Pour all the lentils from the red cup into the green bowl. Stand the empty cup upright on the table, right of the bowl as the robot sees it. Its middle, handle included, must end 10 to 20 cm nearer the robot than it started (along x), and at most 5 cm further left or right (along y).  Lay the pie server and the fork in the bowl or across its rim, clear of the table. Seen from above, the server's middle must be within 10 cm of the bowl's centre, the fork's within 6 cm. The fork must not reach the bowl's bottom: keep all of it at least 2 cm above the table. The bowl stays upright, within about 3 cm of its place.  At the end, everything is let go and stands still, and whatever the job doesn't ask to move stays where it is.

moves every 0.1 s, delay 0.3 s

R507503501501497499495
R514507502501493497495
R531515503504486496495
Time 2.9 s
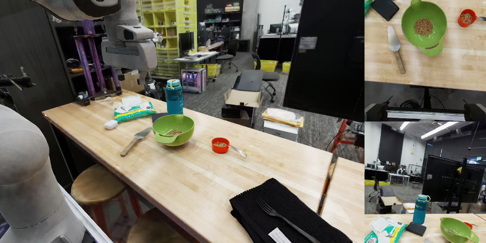C528 R459540394499600500581501441078e388472298

R545524503505480495500
R559534505507474496492
R567541506508470496500
R570544509508468497493
R571546510508468497500
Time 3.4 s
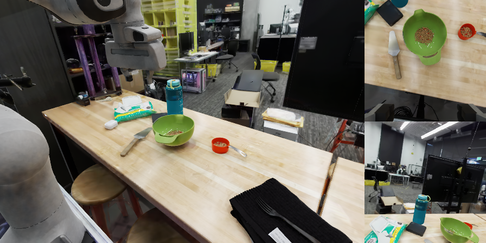C528 R467541395504600508588500453064e391471299

R569547512508468498493
R569546515509468500500
R569548516510469501493
R570548516509470501500
R554538513505479500500
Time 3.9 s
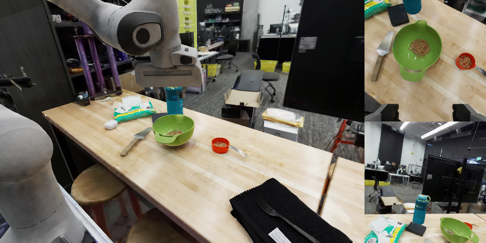C528 R491555396502597524600500492053e407466309

R554540513504480500500
R537529513502486500500
R543535512504481502500
R551543511505478503500
R561553511507473504500
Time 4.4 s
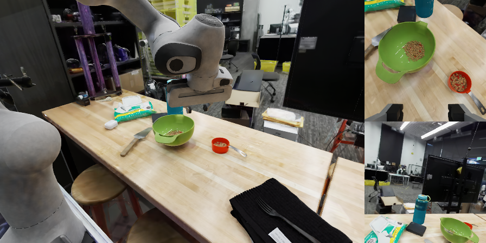C528 R511569399492593536597499524046e425466330

R569563509506472505500
R572570511506471506500
R568570513506472507500
R564567515507473507500
R552554514506479507500
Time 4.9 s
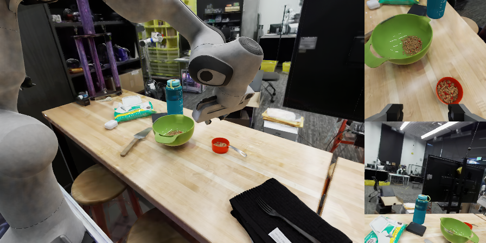C528 R528581401477588541586498551046e439475354

R541540513505484506500
R526524511504490504500
R516511509504494502500
R508504507503497501500
R504501505503498501500
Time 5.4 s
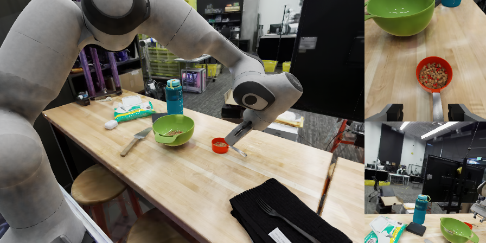C528 R546601403460584536568501573046e462498367

R502501503503499501500
R501503502503499502500
R502504501
R502504501
R503504501
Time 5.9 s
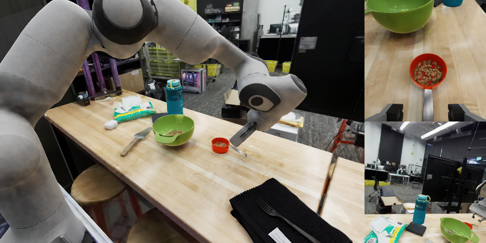C528 R548602405458584536566501576046e466502368

R502502501
hold
hold
hold
hold
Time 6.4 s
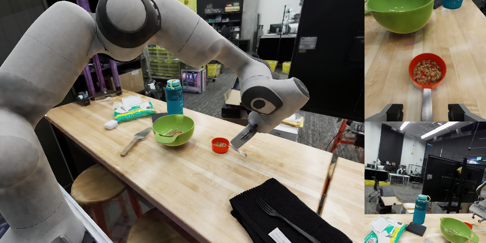C528 R549603405457582537565500576046e467504368

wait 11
R497506502
R495513504499502500500
R492526507
R490537511499503499500
R492539510499503499500
R495537507
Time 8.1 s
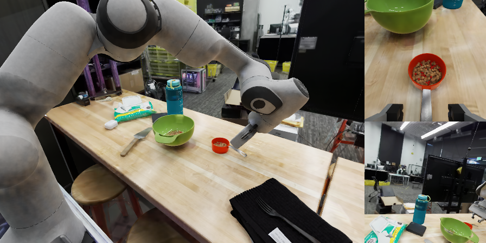C528 R548604405456582537565500576046e467504368

R499525503
R502515502
R504507502
R504504502
R504504502
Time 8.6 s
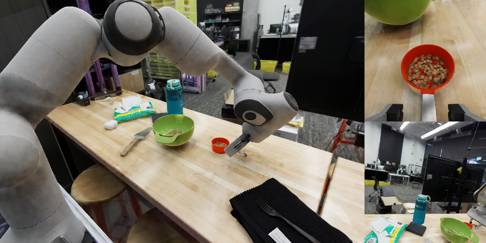C528 R545614408457582538567502574046e468507370

R504504502
R503504502
R502504502
R501503501
R501503500
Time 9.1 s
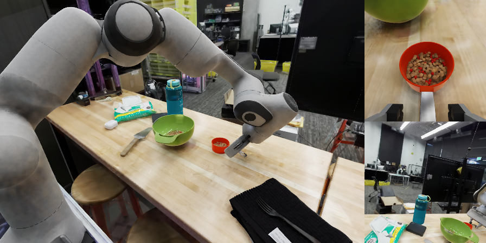C528 R546615408458582538568501573046e468508370

hold
hold
hold
hold
hold
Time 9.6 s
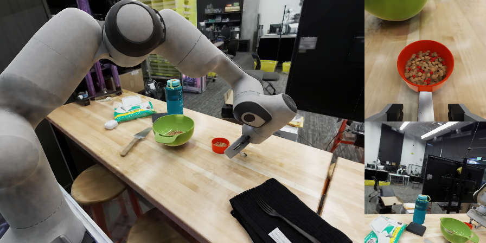C528 R546616408458583538567500574046e468508370

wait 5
R499499501500500500460
R499499500500500500460
R499499500500500500470
R500499500500500500485
R500499500500500500485
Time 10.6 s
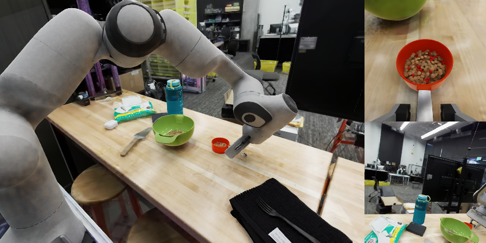C528 R546616408458583538567500574023e468508370

R500499500500500500485
R499490500
R499480500
R498458500
R495437499
R483418499496498498490
R471408497492496495490
R448420499488494490490
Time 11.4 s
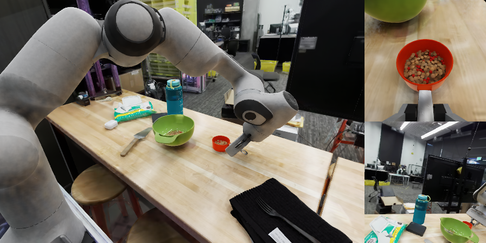C528 R547612409459582539567498574016e467506370

R428436502485492486490
R417459505482492481490
R412474506480492478490
R418485508478494474490
R427489509478496471490
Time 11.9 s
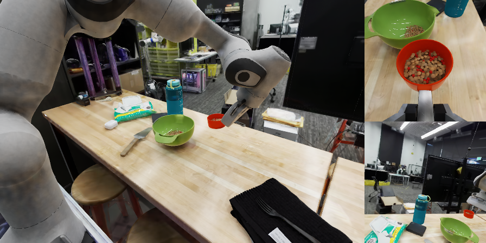C528 R540585412467590528562498579016e453488366

R438492511478498468490
R445494512479498466490
R452497512479498465490
R456499513479498465490
R461501512480498465490
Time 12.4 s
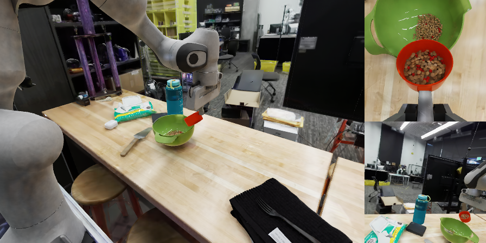C528 R516580421502600496556502583016e430474360

R464502512479498465490
R469503510479498466490
R475505511479498467490
R481506512480498468490
R485505514481498469490
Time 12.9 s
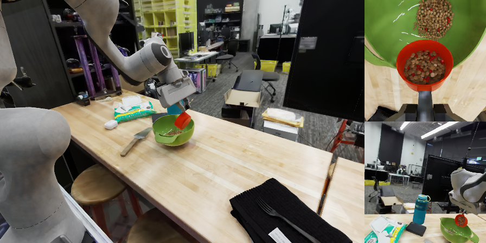C528 R500579428545584469555501583016e420472361

R488504515483498470490
R489503516484498471490
R489502515485498473490
R490501515485497474490
R491499514487497477490
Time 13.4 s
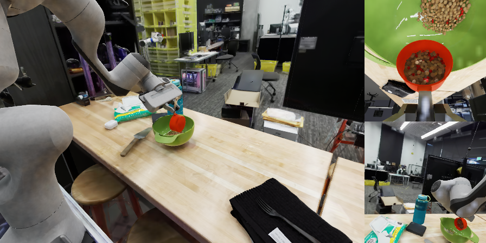C528 R490581431570554453555502583016e410478373

R493499512489497479490
R497497509493497485490
R501496507496497489490
R503494505498497493490
R504492503499497494490
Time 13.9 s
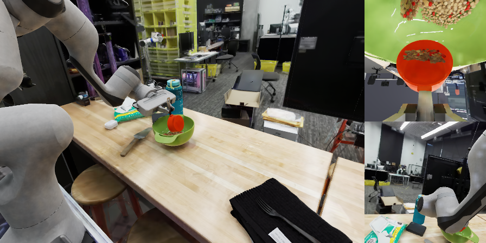C528 R485583435580527446555502583016e402487384

R503492502500498495490
R503493501500498495490
R502495501500498497490
R501497500
hold
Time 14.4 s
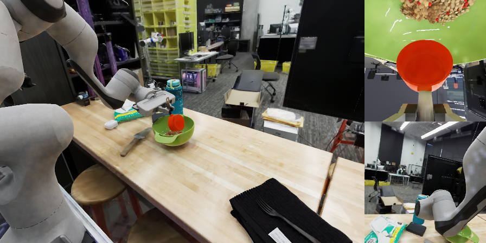C528 R485583436582522446555501584016e400490386

hold
R498500498
R498500498
R499500498
R500500498
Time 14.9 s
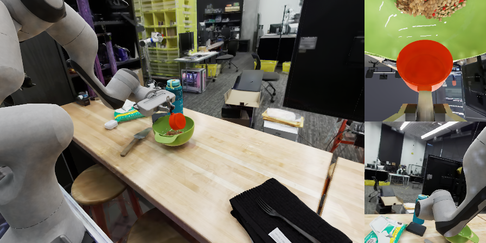C528 R486582437583520448553500585016e400490386

R500500498
hold
hold
hold
hold
R501496497502500504490
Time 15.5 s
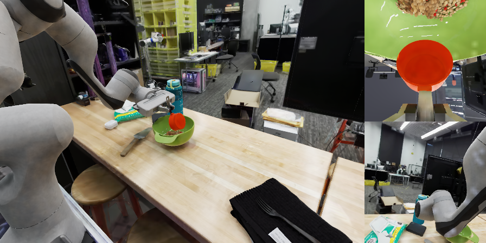C528 R485582436583520448553500585016e400489386

R503493495505501507490
R507486489510501516490
R510480483515502524490
R515475474520503533490
R517472467523504539490
R519476460526504542490
R518480457527504542490
R518489455528503541490
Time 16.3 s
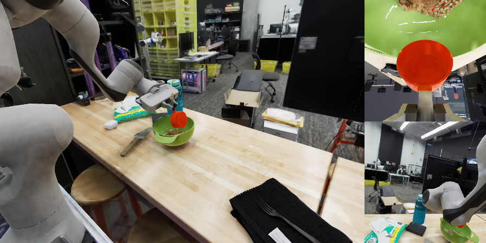C528 R490577433577539451554499584016e406481376

R519495455528503539490
R520500457527503537490
R522503458527503535490
R523507460527503533490
R525509462528503532490
